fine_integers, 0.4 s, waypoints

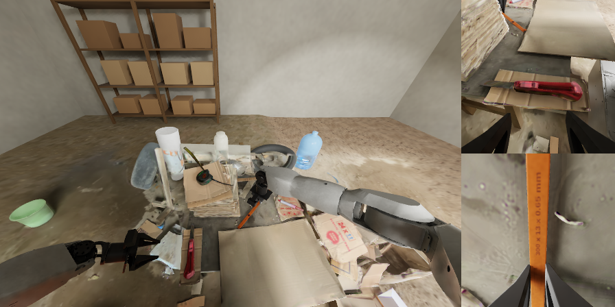R 670 -100 18, -1 -1 -100, 64 77 -1, 14. L 386 342 115, 24 -87 -43, -96 -26 0, 52. Base. Camera 153 61 727, 81 0 -58, 1 -100 0
66996,-10043,1767,-10750,-29486,158,1386,38568,34202,11450,17597,-13425,11138,5154,0,0,0

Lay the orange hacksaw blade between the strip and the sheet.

63635,-12432,4986,-9107,-29981,28,0,38577,34187,11458,17488,-13479,11168,5308,-4,1,10
